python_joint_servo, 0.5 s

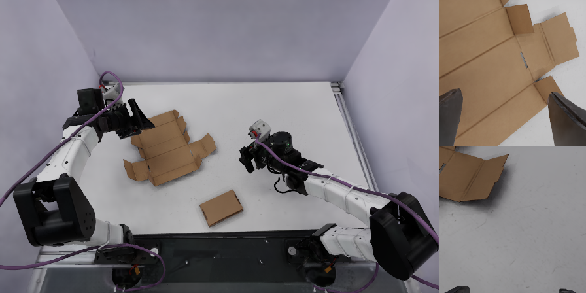R joints 32 74 36 9 -8 -6, 304 -92 127, 66 57 -49, 66 -75 2, 62. L joints 9 85 65 -29 31 -16, 377 271 183, 64 -42 -65, 0 -84 55, 61. Camera -110 9 862, 51 0 -86, 0 -100 0
right.servo_j([0.551, 1.295, 0.623, 0.152, -0.136, -0.102])
right.gripper.move(0.062)
left.servo_j([0.161, 1.485, 1.140, -0.502, 0.545, -0.271])
left.gripper.move(0.061)

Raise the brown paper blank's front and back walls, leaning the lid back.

right.servo_j([0.656, 1.432, 0.608, 0.407, -0.320, -0.452])
right.gripper.move(0.052)
left.servo_j([0.308, 1.727, 1.342, -0.706, 0.680, -0.174])
left.gripper.move(0.049)
